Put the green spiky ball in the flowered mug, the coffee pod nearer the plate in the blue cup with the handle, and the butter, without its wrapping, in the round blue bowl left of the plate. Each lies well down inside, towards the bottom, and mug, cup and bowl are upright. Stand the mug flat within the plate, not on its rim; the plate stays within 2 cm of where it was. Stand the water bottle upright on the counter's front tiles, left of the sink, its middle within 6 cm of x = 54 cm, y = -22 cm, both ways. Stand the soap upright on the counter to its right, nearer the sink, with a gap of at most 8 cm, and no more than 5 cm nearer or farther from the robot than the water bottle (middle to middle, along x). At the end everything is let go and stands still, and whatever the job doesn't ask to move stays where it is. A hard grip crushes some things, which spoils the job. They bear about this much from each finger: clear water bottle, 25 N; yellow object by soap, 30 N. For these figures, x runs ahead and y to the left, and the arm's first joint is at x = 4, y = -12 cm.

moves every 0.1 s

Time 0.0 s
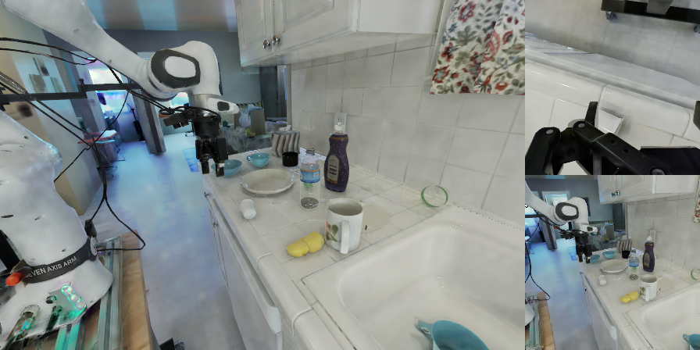C523 R458559394501597477435518574088e366448347

R507501500502502500484
R515501500503504500484
R527500499507510499486
R536500499510514499500
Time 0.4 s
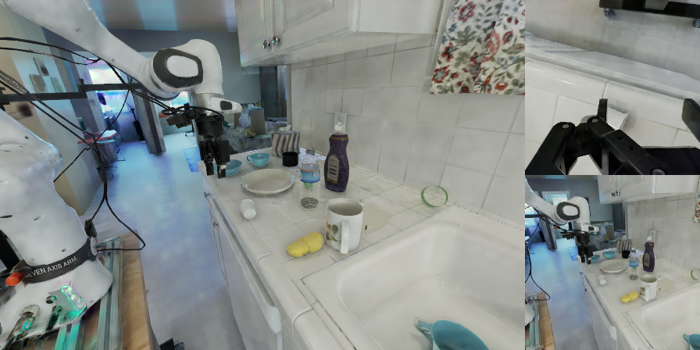C523 R461558394500598480438516577072e367448348

R541502500512519499500
R542504501512521499500
R531505502509516499500
R527508503508514499500
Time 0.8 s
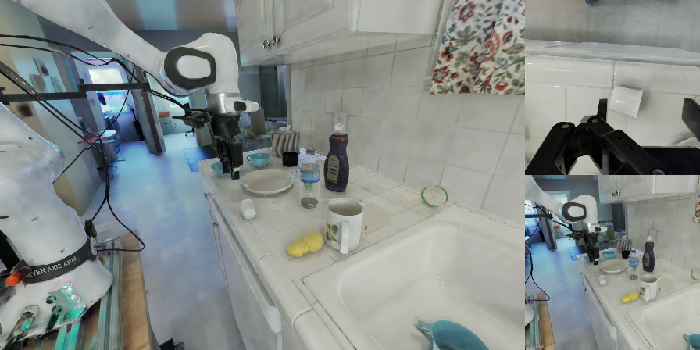C523 R472559393499600491452507588072e373448350

R522510504507513499500
R519509504506512499500
R517511502505511500500
R514511502504509500500
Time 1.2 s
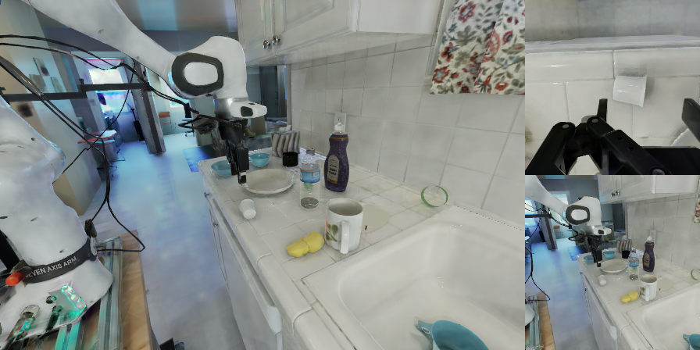C523 R477562394499600496461503592072e377448351

R512511502504508500500
R510510502503507499500
R508508501502506499500
R507508501502505499500
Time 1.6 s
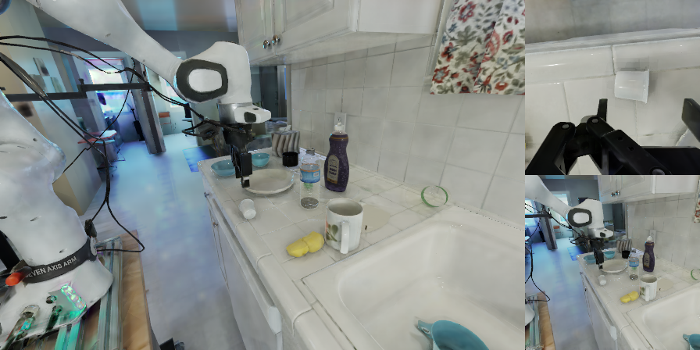C523 R479564394499600498466501594072e380448352

R506508501502505499500
R505509501502505499500
R504507500501504499500
R502505500501503499500
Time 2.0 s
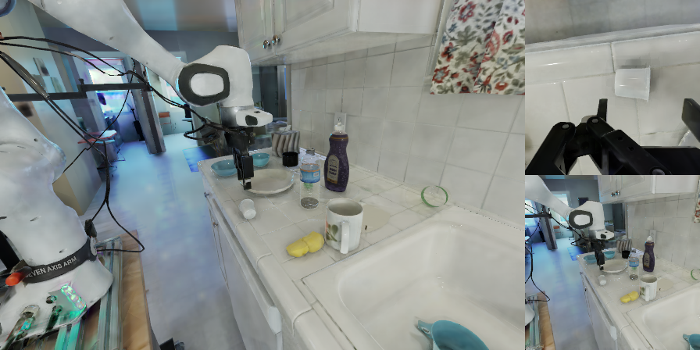C523 R480566394499600499468501595072e381448353

R501503499
R501502499
hold
hold
hold
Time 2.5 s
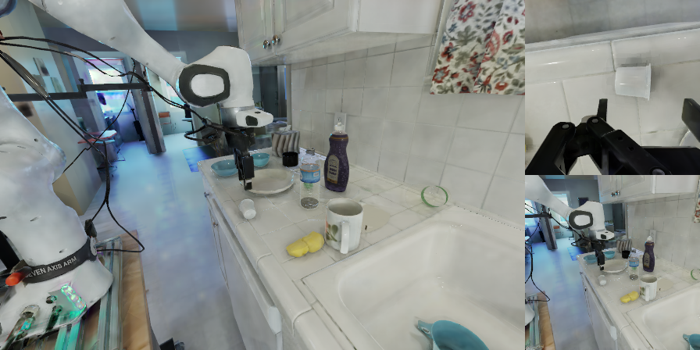C523 R481566394500600499469501595072e382448353

R499502499
R498501500
R499501500
hold
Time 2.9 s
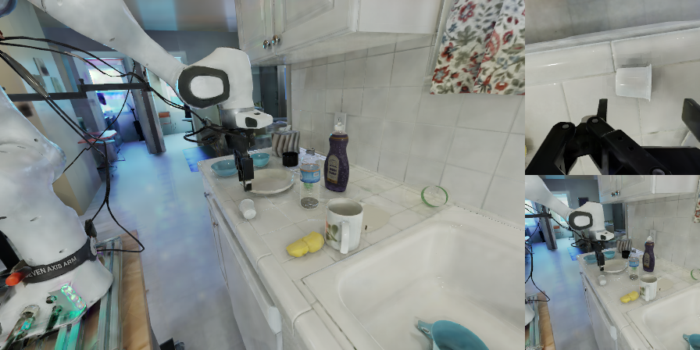C523 R481567394500600500470500595072e382448353

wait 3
R500506500
R500512500
R501525500
R501534500
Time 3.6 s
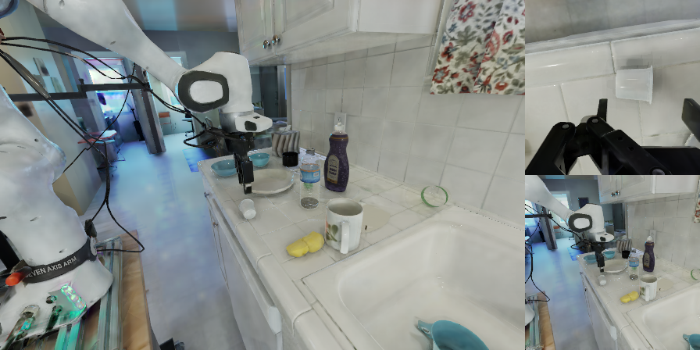C523 R480570394501600500470500596072e383448353

R502530500
R502530501500499501500
R503526501
R502524501
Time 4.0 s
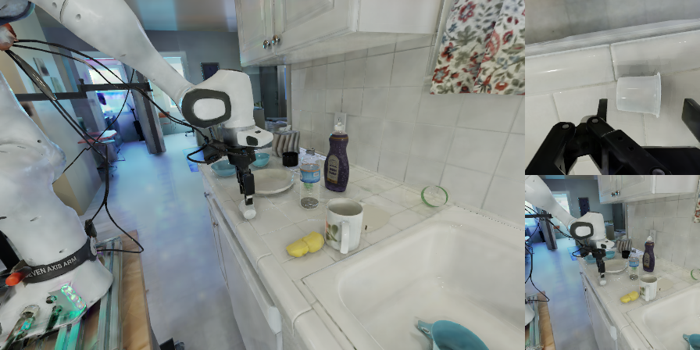C523 R480579394500600500471500596072e388449356

R502519500
R501516500
R501514500
R501513500
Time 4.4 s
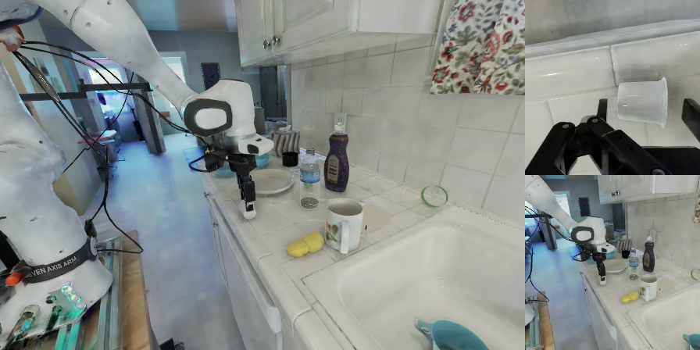C523 R480584394500600500471500596072e391450357

R501512500
R501511500
R501511500
R501511501500497501500
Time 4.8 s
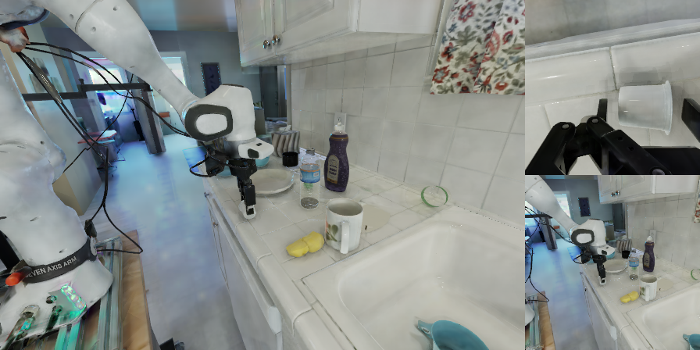C523 R480587394500600500471500596072e393450358

R501509501500497501500
R501506501500497501500
R502504501500497500500
R502502501500497500500
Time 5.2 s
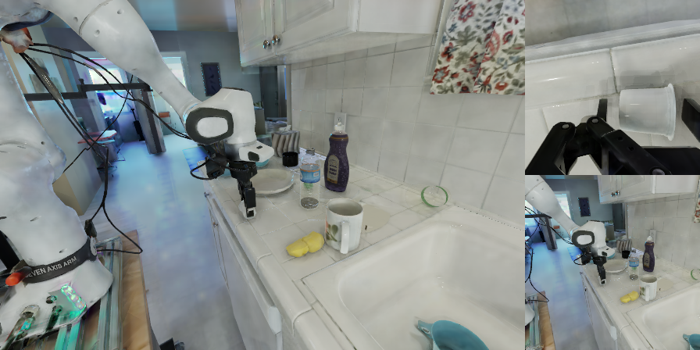C523 R480588394500600500471500596072e394451358

R502501501500497500500
R501501501500497500500
hold
hold
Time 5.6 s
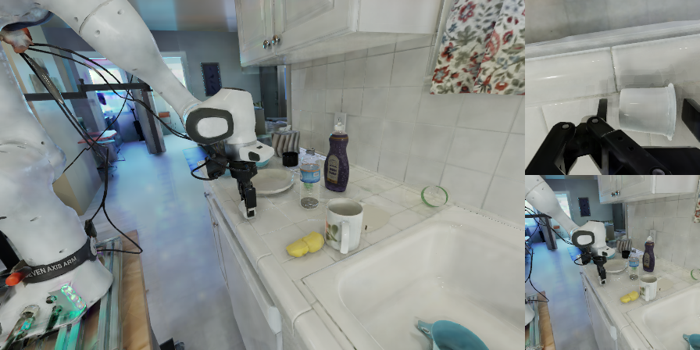C523 R481588394500600500470500595072e394451359

hold
hold
hold
hold
hold
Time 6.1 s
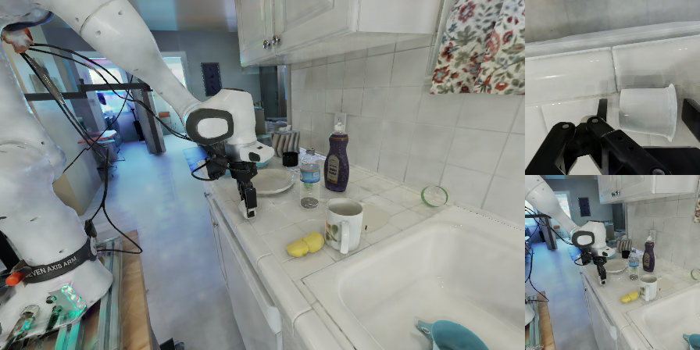C523 R481588394500600500469500595072e394451359

R501500501500500500460
R501500501500500500460
R501500500500500501460
R500500500500500501460
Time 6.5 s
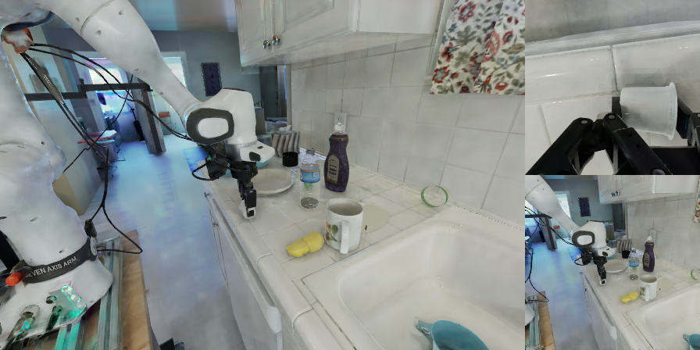C523 R481588394500600500469500595049e394451359

R500500500500500501460
R499500500500500501460
R499500499500500501460
hold
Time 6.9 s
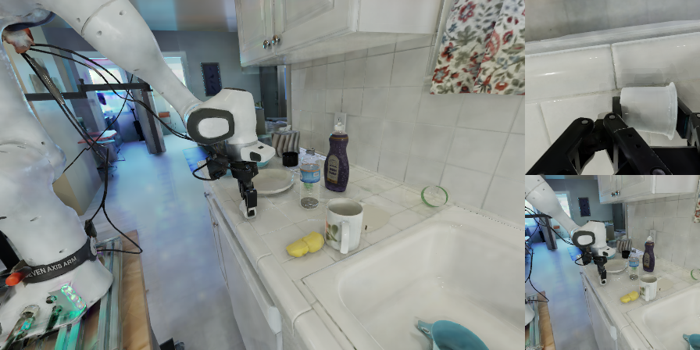C523 R481588394500600500469500595049e395451359

hold
hold
R498500499
R498492500
R498483500
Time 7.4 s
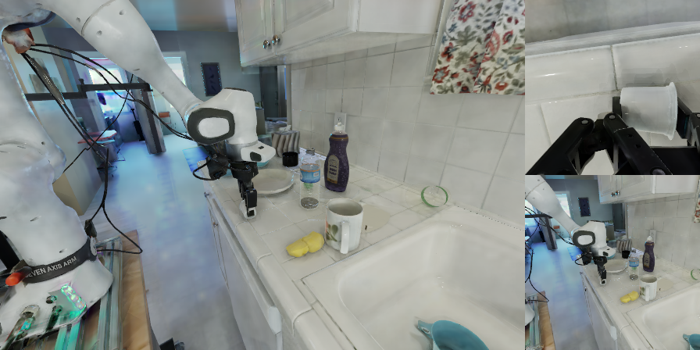C523 R481588394499600500469500595049e394451359

R502471510
R505461519
R505453537
R504450551
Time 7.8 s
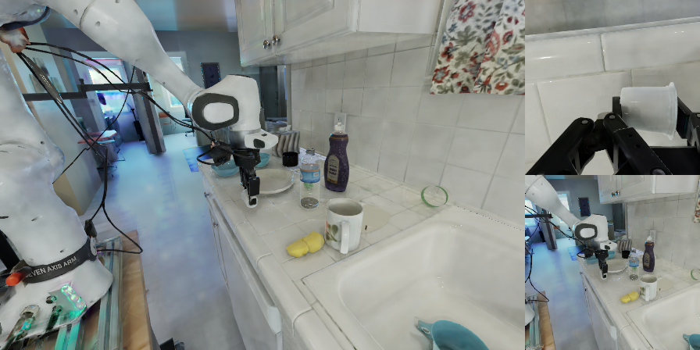C523 R483579400499600500467499594049e392450359

R500458557
R498468556
R497477551500503499490
R499486535499503499490
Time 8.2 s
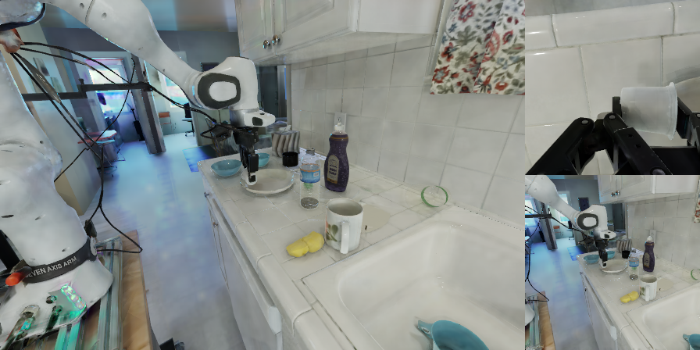C523 R483569417500600501466499594049e391450361

R500491535499503499490
R501494538499503499490
R502494544499503499490
R502495537
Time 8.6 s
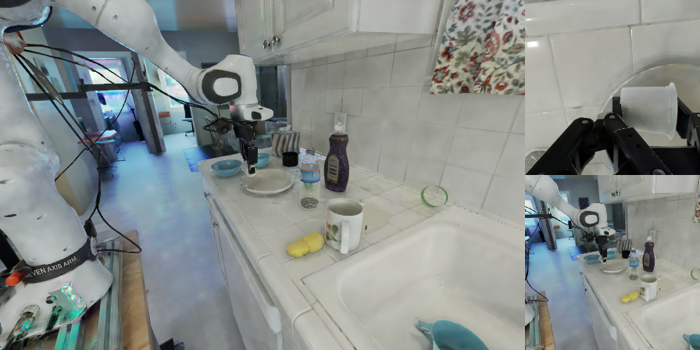C523 R482567428500600502466499594049e393451364

R503496539
R504497540499503499490
R505497545499503499490
R504498537498502499490
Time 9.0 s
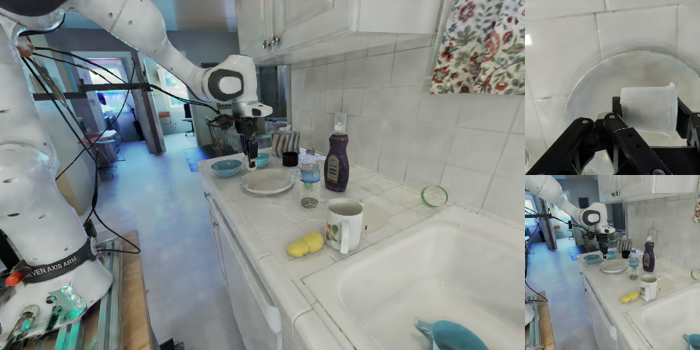C523 R482566440500600503467498594049e397453368

R505498538498502499490
R506499540498502499490
R508498545498503498490
R507499536498503498490
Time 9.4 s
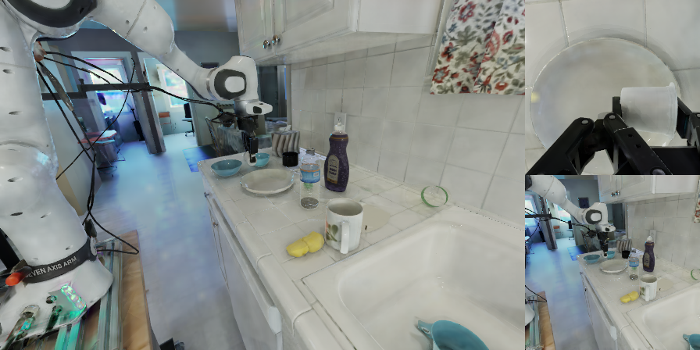C523 R482565452500600503466497594049e401456373

R508500538498502498490
R508500540498502498490
R509500545498502498490
R508500537498503498490
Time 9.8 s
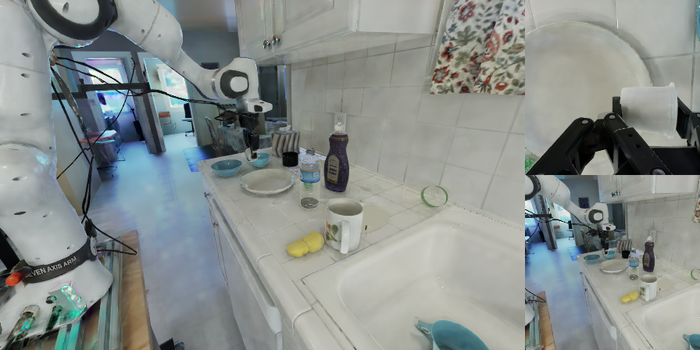C523 R483565464500600503466498594049e405460379

R509501539498503498490
R510502541498503498490
R511501546498503498490
R509501538498503499490
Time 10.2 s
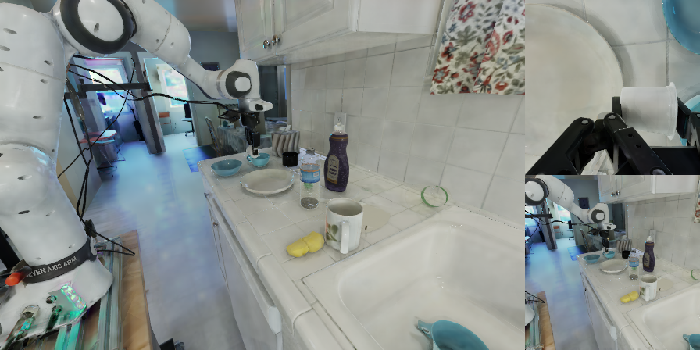C523 R484566475500600502466498594049e409465386

R510503539499503499490
R512503541499503498490
R513503546499503498490
R511503536499503498490
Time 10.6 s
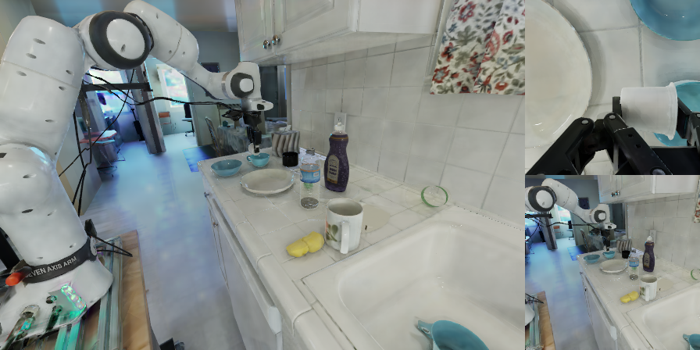C523 R485567487500600502466498594049e413472392

R511504537499503498490
R512504534499503498490
R512503533499503498490
R511503527499504498490
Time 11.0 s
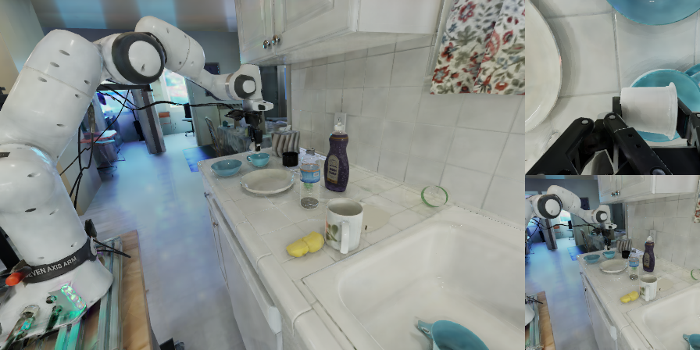C523 R485568497501600502465498594049e416480399

R511503523499504499490
R511503519499504499490
R511503516499504498490
R511502514499504498490
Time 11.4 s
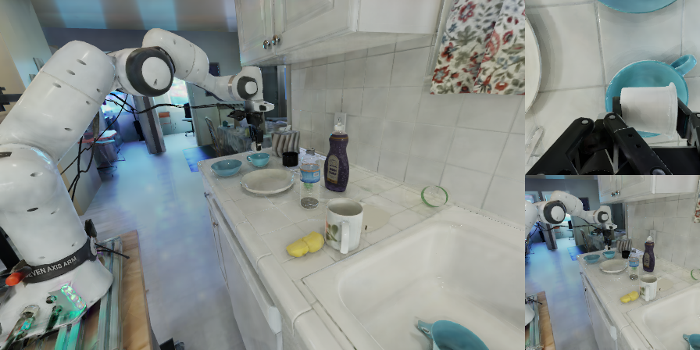C523 R486569502500600502465498594049e418486403

R510502512499504498490
R509501509499504498490
R509502507499504498490
R509503506499504498490
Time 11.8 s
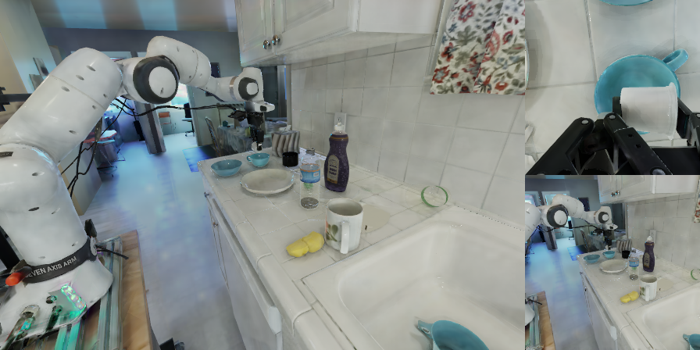C523 R487570506500600502465498594049e418491406

R508504505499504498490
R508503503499504498490
R508501501499504498490
R508500499499504498490
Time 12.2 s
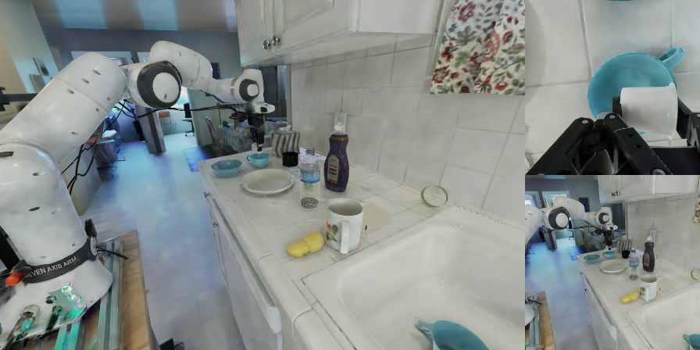C523 R487572507500600502465498594049e419493407

R507498498499504498490
R507498497499504498490
R506498497499504498490
R505499497499503498490
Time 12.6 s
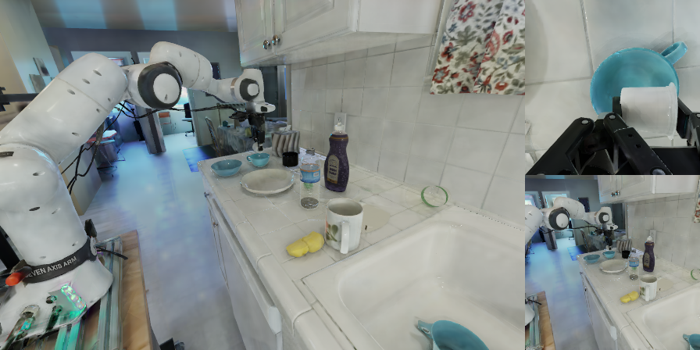C523 R488571507502600501467500594049e419494408

R503500498
hold
hold
hold
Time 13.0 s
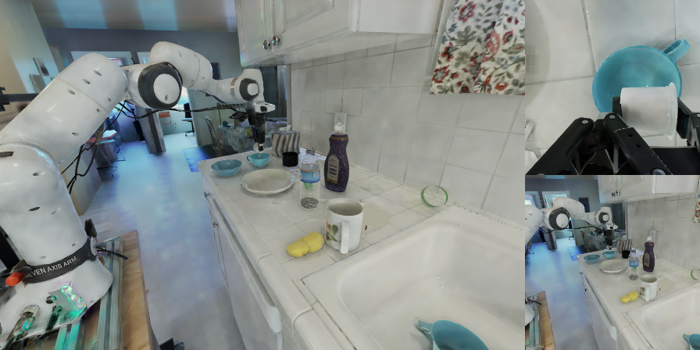C523 R489571507503600500468500595049e419494408

hold
hold
hold
hold
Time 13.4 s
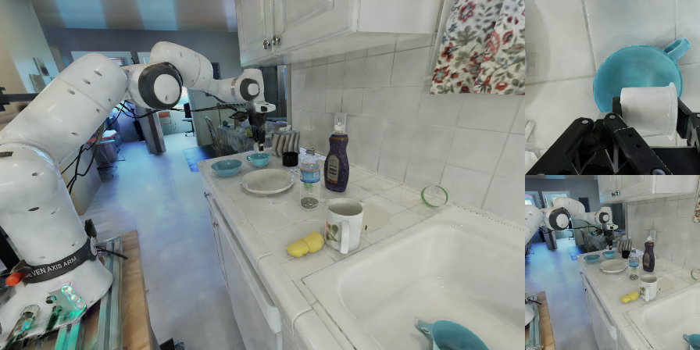C523 R489571507502600501468500595049e419494407

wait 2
R499506499
R498512499500500501490
R498519498
R499522499500500502490
R500522500
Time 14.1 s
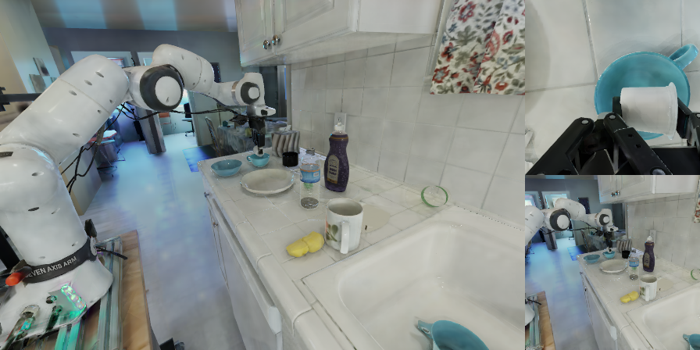C523 R488576505501600499468501595049e420495408

R501516502
R501513503
R501511504
R501510504
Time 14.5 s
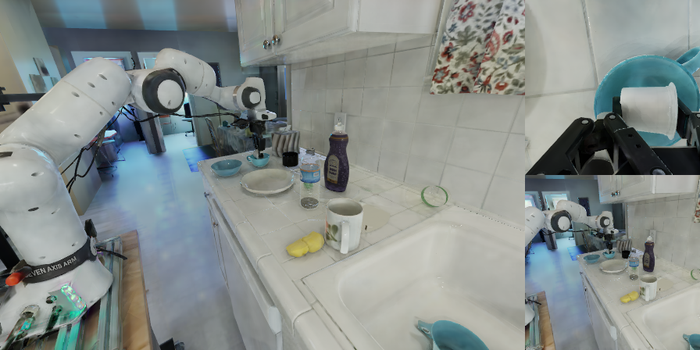C523 R488580505500600498468501595049e421497408

R501510503
R501509503502500500490
R501509503
R501509503
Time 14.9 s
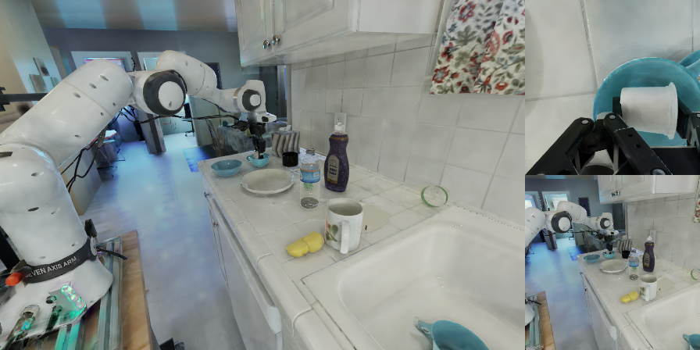C523 R488582505499600498468502595049e421498409

R501507504
R501504504
R501502503
R501501503
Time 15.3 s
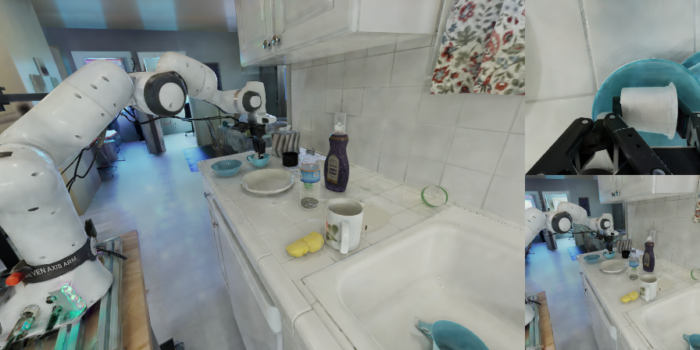C523 R488584505499600498468502595049e421498409

R501501503
R501501503
R500501502
hold
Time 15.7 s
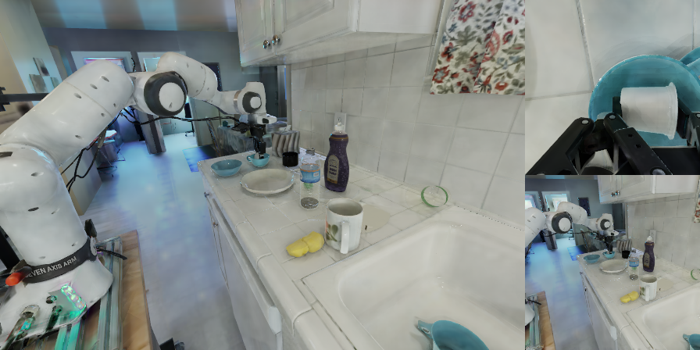C523 R489584506500600500468500595048e421498409

hold
R498498499
R498497499
R498497499
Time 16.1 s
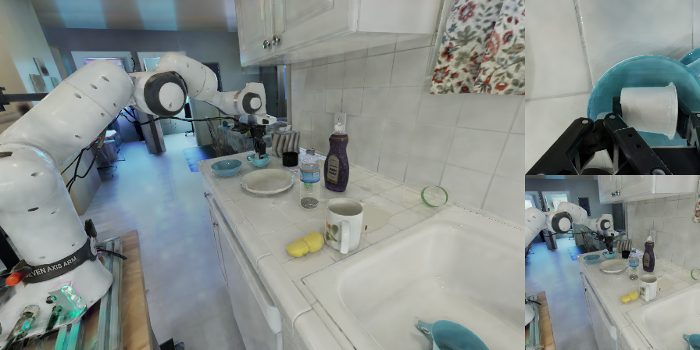C523 R489584506500600500469500595048e421498409

R499497499
R499498498
hold
hold
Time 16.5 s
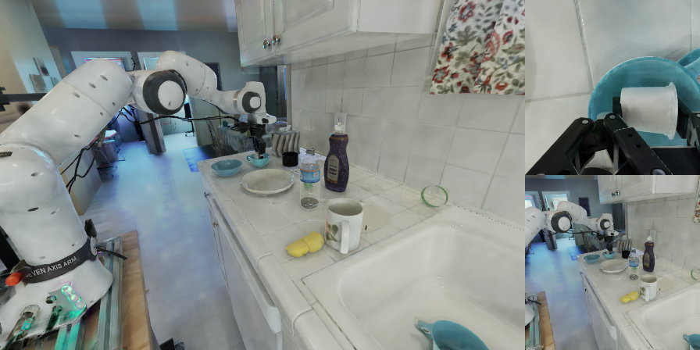C523 R488584506500600500469500595048e421497408

hold
hold
hold
hold
R501500501500499500514
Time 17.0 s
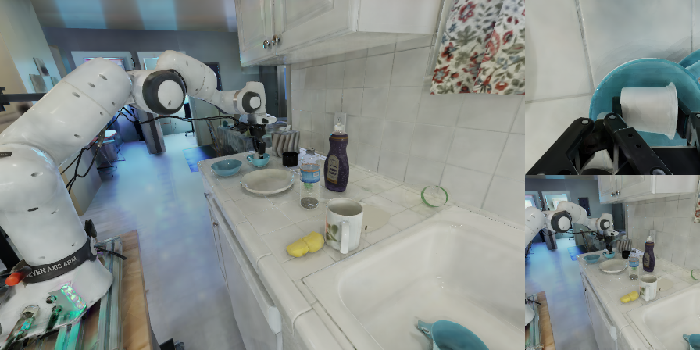C523 R488584506500600500469500595048e421497408

R501500501500499500512
R501500501500499500512
R501500501500500500506
R501492501
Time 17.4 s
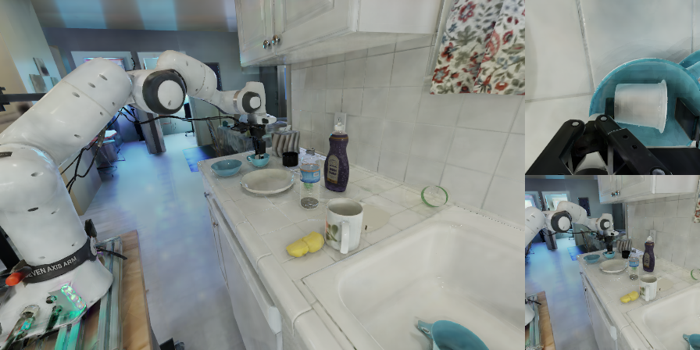C523 R488584506500600500468500595060e421497408

R501484501
R502476499
R502470497
R506472484
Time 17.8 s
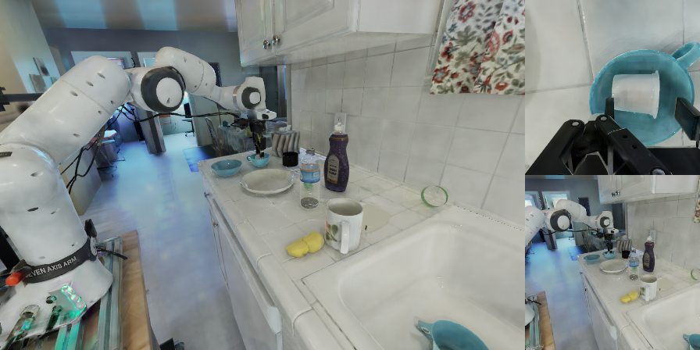C523 R489578506501600502468499595060e421495407

R510475473
R515482461498500500500
R517487452498500499500
R516490450499499498500
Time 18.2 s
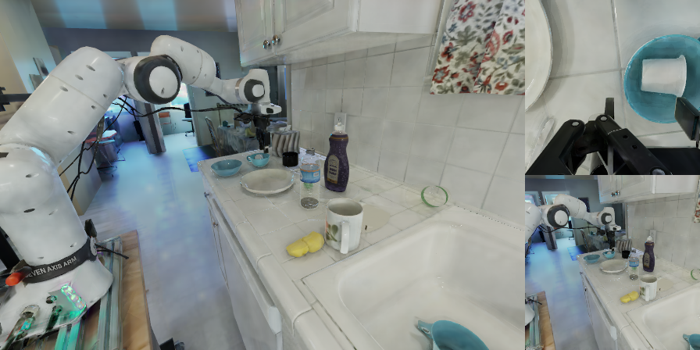C523 R495572498501600502468499595060e421489402

R516493451
R514494451500499497500
R514495452500499497500
R515496452501499496500
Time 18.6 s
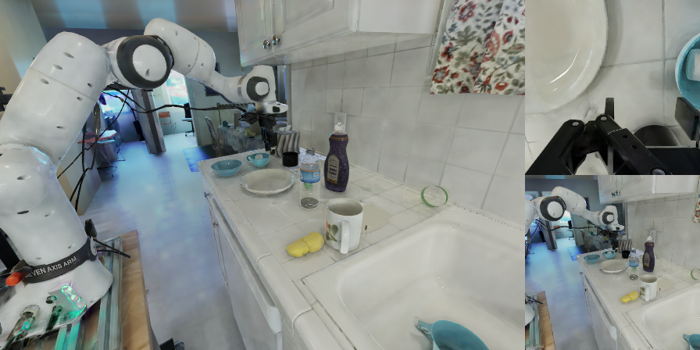C523 R502570484504600502467499595060e421480395

R515496453501499496500
R516496453501499496500
R516496454501499496500
R517497455501499496500
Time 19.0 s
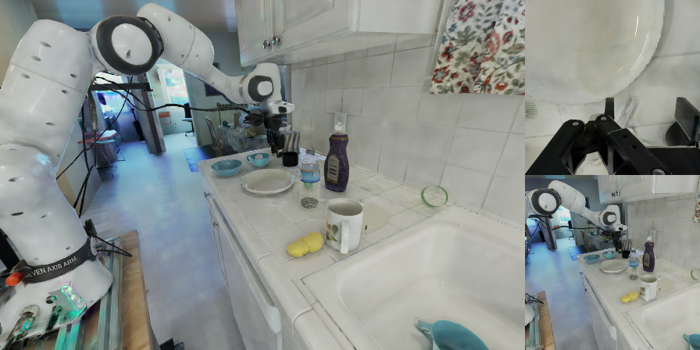C523 R509569470508600503467500594060e420474388

R518497457501499496500
R520498458501499496500
R521498460501498497500
R522498462502498497500
